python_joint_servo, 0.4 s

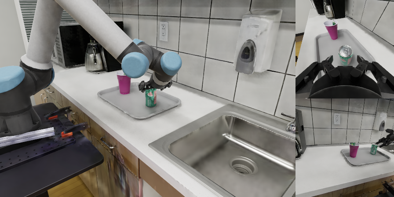R joints -228 -64 108 -107 -46 -126, 544 -150 103, 31 71 -64, 92 -40 -1, 85. Camera -69 -855 467, 59 70 -40, 77 -64 0
arm.servo_j([-3.984, -1.125, 1.891, -1.867, -0.797, -2.191])
arm.gripper.move(0.085)

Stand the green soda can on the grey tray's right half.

arm.servo_j([-4.074, -1.182, 1.793, -1.645, -0.839, -2.301])
